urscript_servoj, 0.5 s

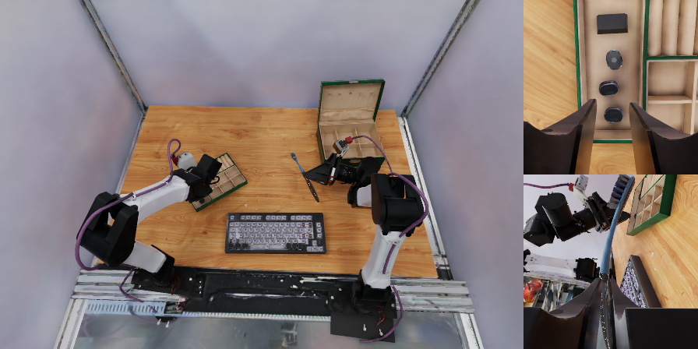R joints 2 118 46 77 -75 78, 356 -117 134, 22 98 2, 29 -4 -96, 8. L joints -24 82 45 -32 -35 -56, 286 263 54, 48 42 -77, 64 -77 -2, 31. Camera -146 -47 954, 50 9 -86, 13 -99 -3
servoj([0.0429, 2.0519, 0.8078, 1.3454, -1.3078, 1.3607]) # right
rq_move(230) # right
servoj([-0.4154, 1.4395, 0.7878, -0.5617, -0.6137, -0.9822]) # left
rq_move(164) # left

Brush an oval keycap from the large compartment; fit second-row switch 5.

rq_move(255) # right
servoj([-0.4027, 1.4431, 0.7847, -0.5424, -0.6472, -0.9973]) # left
rq_move(163) # left
